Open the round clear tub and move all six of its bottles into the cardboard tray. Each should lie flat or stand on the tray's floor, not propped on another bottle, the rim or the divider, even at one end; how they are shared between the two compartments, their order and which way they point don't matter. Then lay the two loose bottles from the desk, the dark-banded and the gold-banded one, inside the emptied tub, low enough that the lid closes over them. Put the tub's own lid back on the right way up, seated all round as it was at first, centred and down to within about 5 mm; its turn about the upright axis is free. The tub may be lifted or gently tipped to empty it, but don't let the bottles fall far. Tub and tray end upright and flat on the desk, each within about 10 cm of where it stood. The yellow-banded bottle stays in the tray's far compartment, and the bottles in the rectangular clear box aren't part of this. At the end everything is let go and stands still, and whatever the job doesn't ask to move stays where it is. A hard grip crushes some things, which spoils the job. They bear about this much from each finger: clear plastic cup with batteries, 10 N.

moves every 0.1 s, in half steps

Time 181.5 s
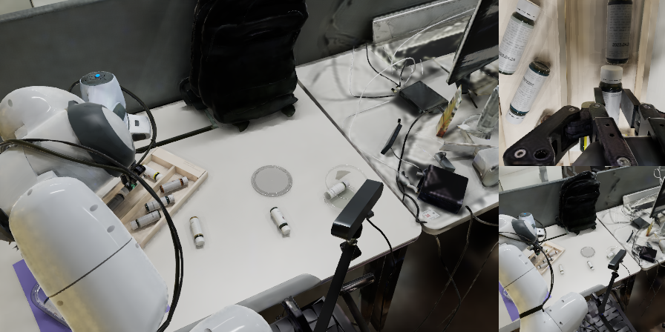C549 R421740444501600498416502555020e437612345

R493530522504496501490
R493526522505496502490
R494524524505496502490
R494524524505496502490
R494524524504496501490
R492522520504496501514
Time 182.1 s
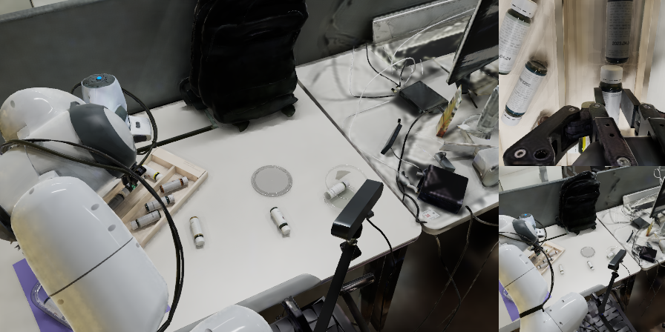C549 R421742445500600499416501555020e437613346

R494518517504498499506
R496510512502498499506
R496504508
R499498503
R502494499
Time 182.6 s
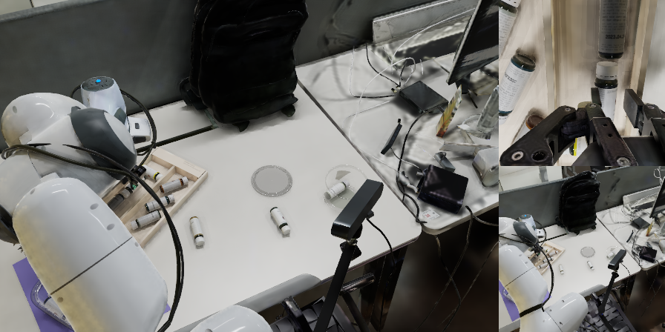C549 R420744448500600501416500554026e437616347

R502496495
R502496493
R502498493
R502498493
R502498493
R502484493
R501470491
R505434490500500500516
R509398488500500500516
R526380484500502500515
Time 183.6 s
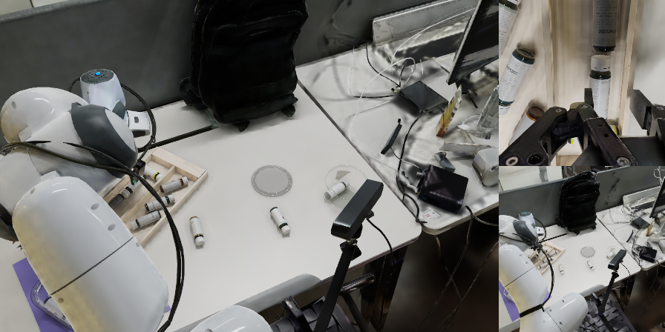C549 R420738449499600501416498554040e438613346

R544378475
R572410469499504496500
R595444468498504494500
R621474471498506494500
R640492474500506494500
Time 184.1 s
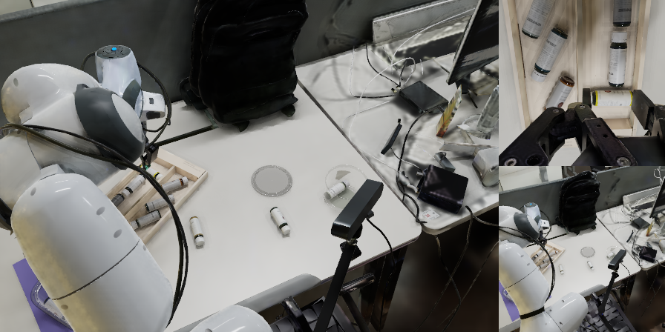C549 R433725449498600501418498557042e443603343

R666496482501508497500
R683494488504510499500
R703490490504512501500
R714486490506514504500
R720486490506516504500
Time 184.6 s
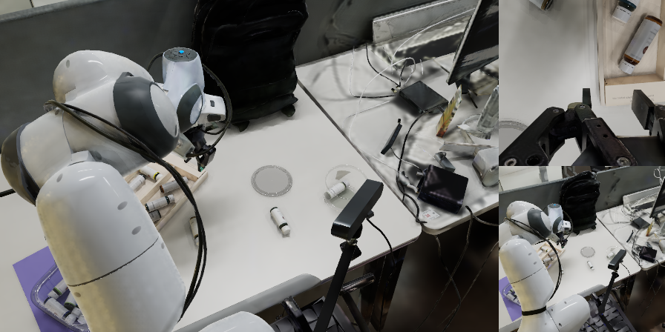C549 R466727449499600501421499562042e453600347

R722486491506516504500
R721488494506516504500
R718490497506516504500
R711492500506516504500
R705494506505514502500
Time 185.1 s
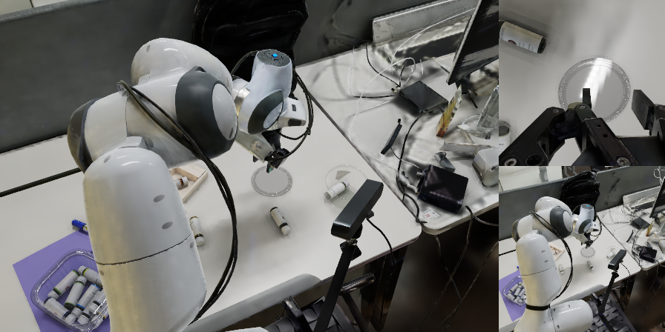C549 R515725448496600505429494570042e472600353

R684498514503514501500
R669506519501512502500
R644512522500510500500
R628516524500508500500
R602516522
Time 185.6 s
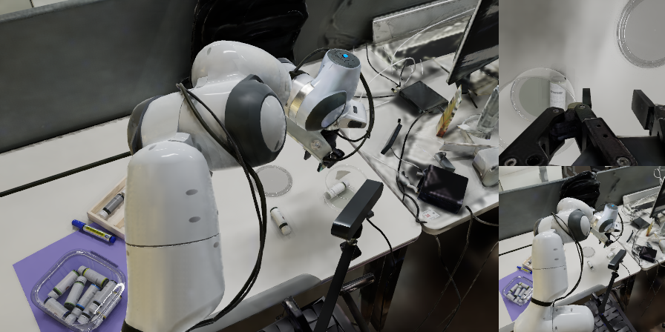C549 R547724448494600507435491576042e487605357

R584514520499504498500
R558512519
R538510518
R520508514
R510506511
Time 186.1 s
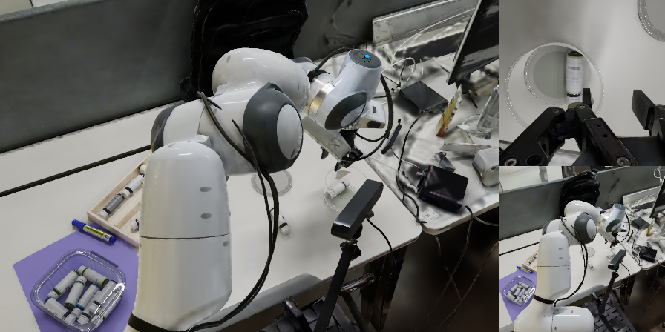C549 R556725450494600507436491577042e493609359

R505506509
R505506507
R505506507
R506506504
R505504502
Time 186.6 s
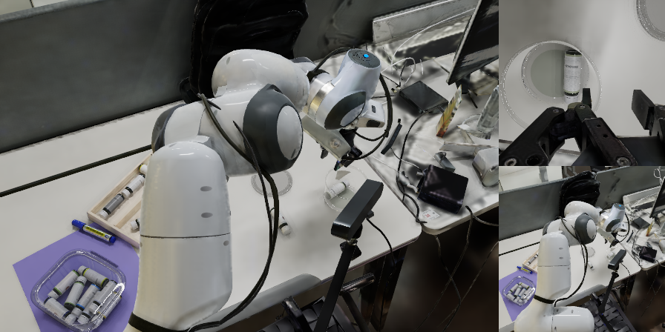C549 R556726451494600507436491576042e493611360

R504502501
R504500501
hold
R502496499
hold
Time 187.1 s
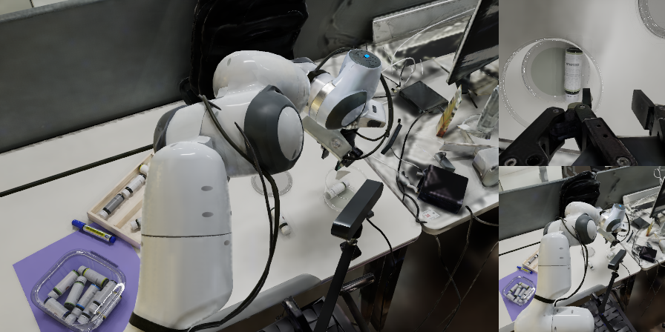C549 R557726451495600507436491576042e493611360

hold
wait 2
R497510499500504500500
R496522501
R496554506500504500500
R495582510500506500500
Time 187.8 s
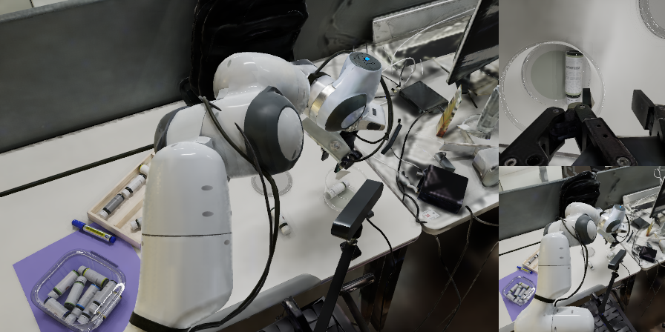C549 R556729450494600506438491578042e493613361

R496598518
R498606524501506497500
R501586525
R502562523
R504538522
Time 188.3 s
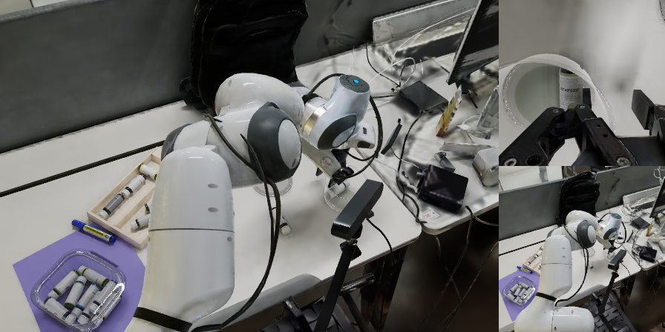C549 R555745451494600504439493579042e494623365

R505520519506502500500
R504510518506502500500
R503506514506500500500
R502506512
R502506510
R502504510
R503504509
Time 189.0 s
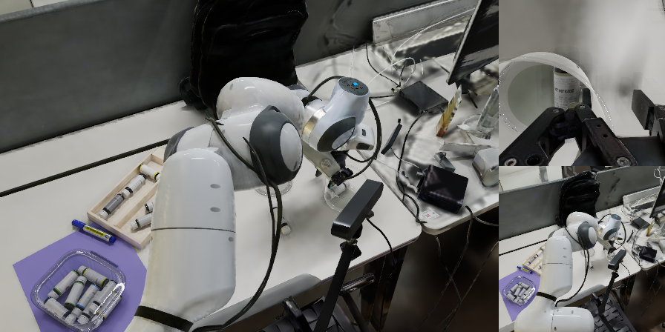C549 R555747453494600505440493579042e494626365

R503504509
R503504508
R501502504
hold
R501498497
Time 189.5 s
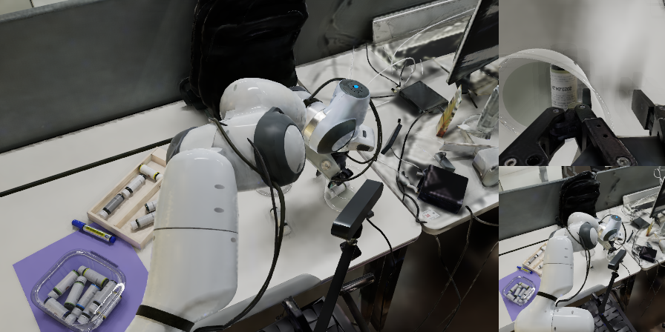C549 R556748454494600507440491580042e495626365

R502498495
R504498492
R505498490
R505498485
R506498483
R507498478
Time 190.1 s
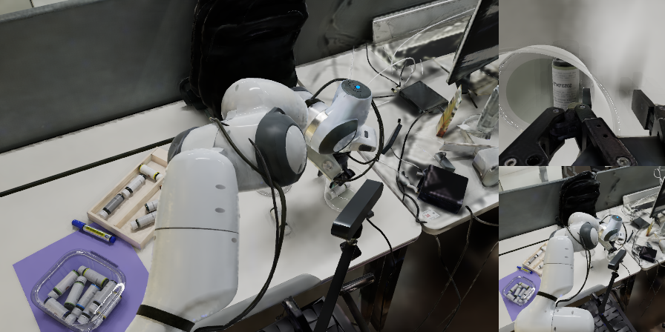C549 R557747453495600508440491580042e496626365

R506498476
R505496473
R504496471
R502494471
R500492472
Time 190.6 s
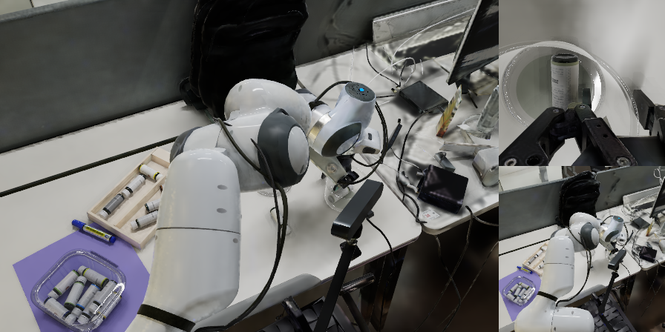C549 R559748452495600507440491579042e497626365

R497492474
R495490474
R494488477
R492488477
R492486479
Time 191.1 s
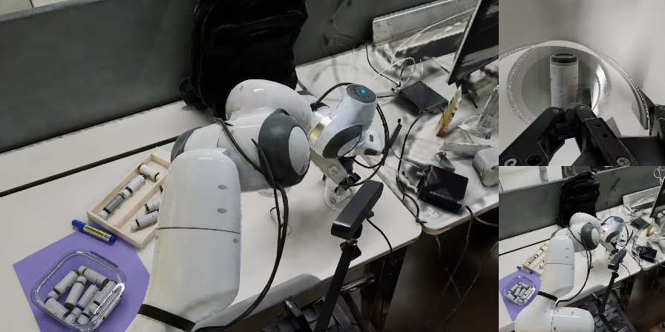C549 R560749451496600507440492579042e497626365

R491486480
R491486480
R491486480
R489474481
R487466481
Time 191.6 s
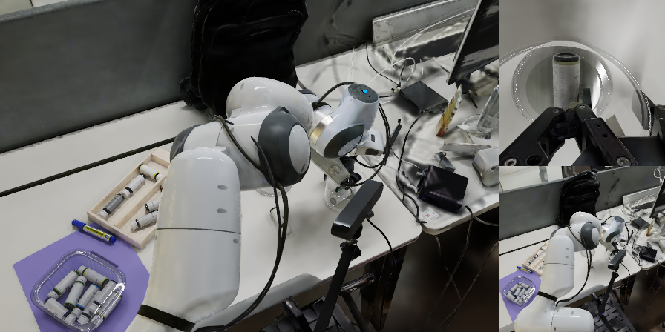C549 R560747450495600508439491579042e497623364

R486440484
R484418485
R487406481
R490404474493500498500
R509432454488500496485
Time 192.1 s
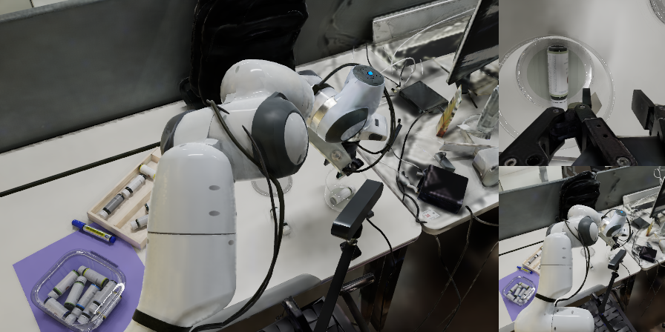C549 R559732451494599511440487579042e495614361

R528462437482500492485
R542514427479500489486
R550550426476500487500
R537570444479500490500
R529578464484498491500
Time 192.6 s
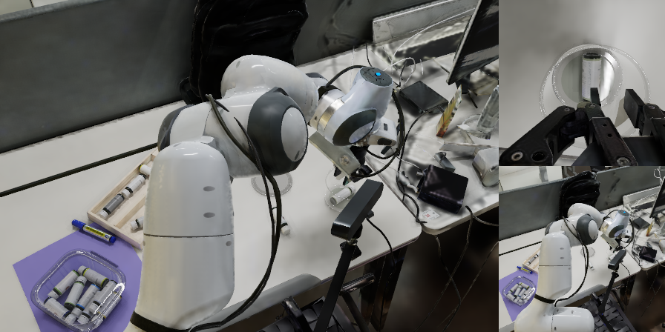C549 R563733441496600505441494580027e495611360

R525568480488498490500
R522554490492496490500
R518538498493496492500
R516526503495498493500
R515520505495498493500
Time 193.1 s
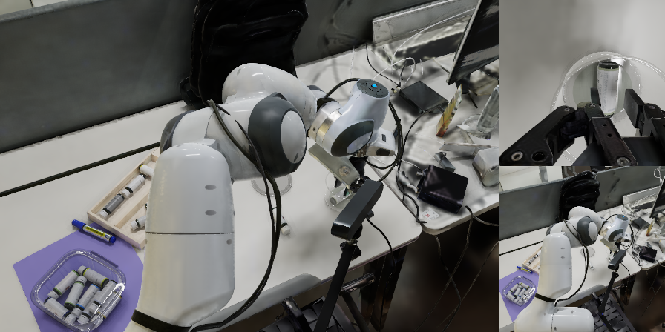C549 R565739439497600502440497580027e495615361

R515516505495498493500
R515518505496498495500
R515518505496498495500
R515518505496498495500
R515516505496498495500
R513512506496498495500
R511508502
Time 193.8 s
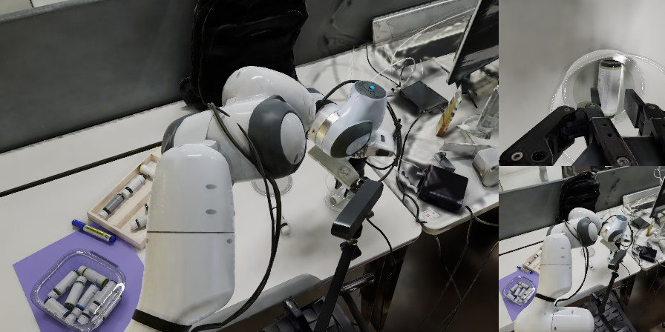C549 R565741439499600501439499579027e495617362

R509502501
R506496500
R504494499
R501494497
R499496496
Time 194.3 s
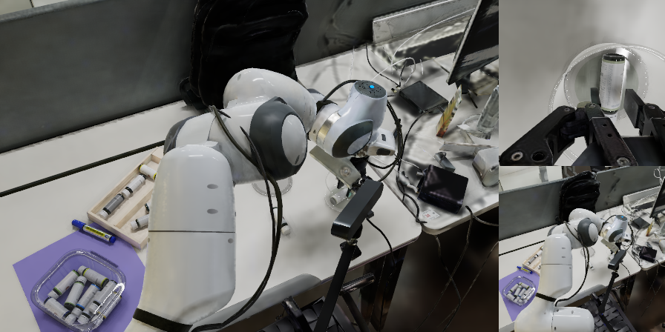C549 R567742440500600501439500579027e495618363

R496496495
R494498496
R494498496
R494498496
R494498496
R494498496
R494498496
R497496497
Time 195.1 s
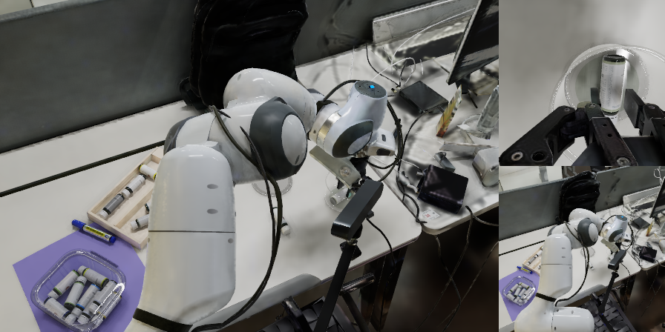C549 R567742439500600500439500580027e495618363

R497496497
R497496497
R497496499
R497496499
R497498499500500500494
R497500499501500502494
R496504499503500503494
R496508501506500504500
R496508501506500504500
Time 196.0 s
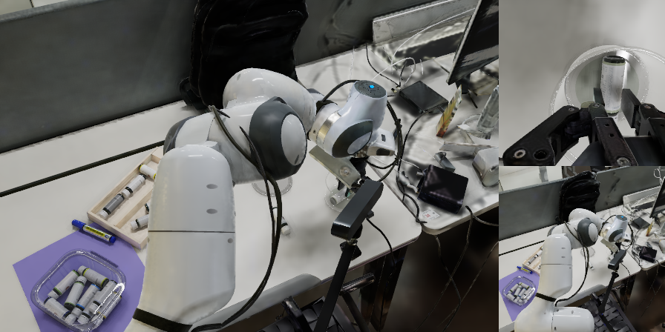C549 R566742439500600500439500579021e495618363

R495510504507500506500
R496508506508500505500
R496508506508500505500
R496506506508500505500
R496506508508500505500
R497508510508498505500
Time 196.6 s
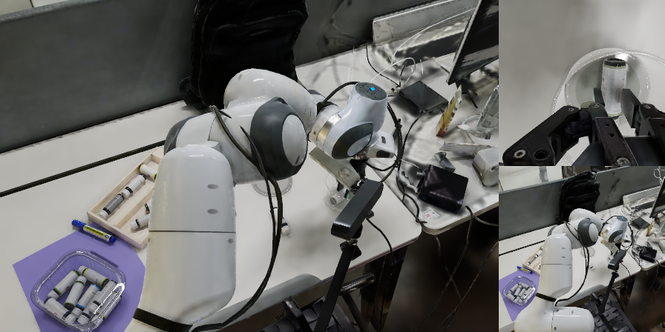C549 R566743439499600501440499580021e495618362

R498506507506498504500
R499510504
R500512506
R498512507
R501512508
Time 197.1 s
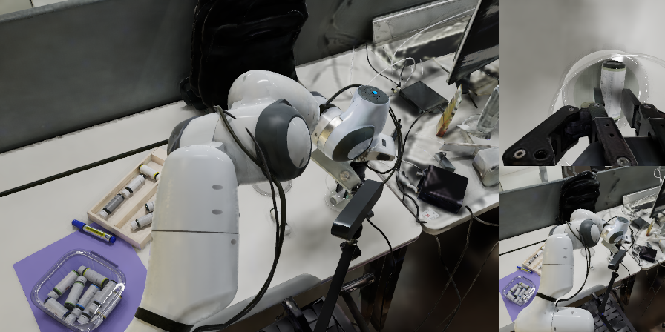C549 R566744439497600502440497580021e497618362

R503510508
R505510507
R504514505502496499500
R503518503
R501530497500490500500
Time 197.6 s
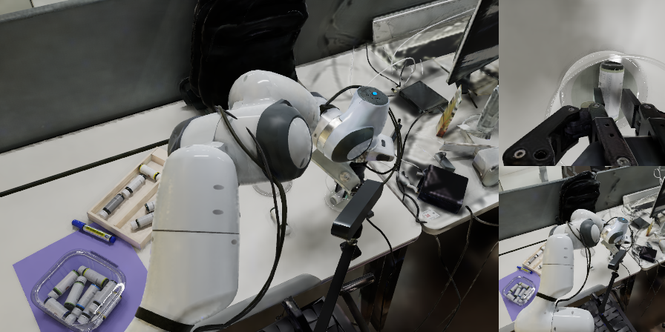C549 R565744439497600503439496579021e497619362

R499538492498486501500
R499540492497486499500
R498542490497488499500
R500542489497502499500
R500542489496514499500
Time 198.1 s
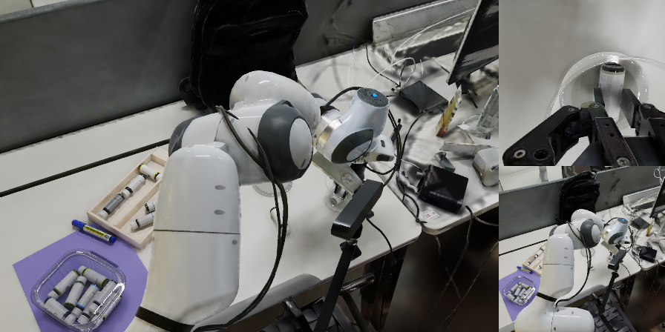C549 R565745439496600503435495575021e497619362

R500542489496524499500
R500542489496532499500
R500542489496522499500
R500542487495508498500
R500542487495498498500
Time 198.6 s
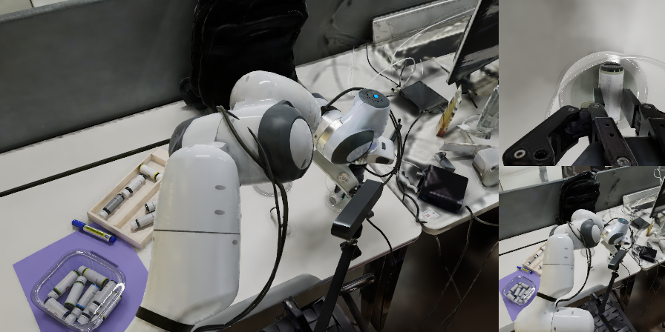C549 R565745439495600504442494581021e497619362

R500542487495492498500
R500542487495492498500
R500542487495492498500
R500542487495496498500
R500542487495496498500
